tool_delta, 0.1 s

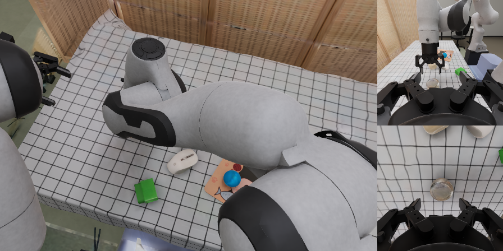R -163 762 431, -25 97 7, -27 0 -96, 85. L -338 621 430, 91 34 -25, -27 0 -96, 85. Camera 860, 0 89 46, 100 0 0

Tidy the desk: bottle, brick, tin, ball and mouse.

R501501510500500500500 L501500500500500500500
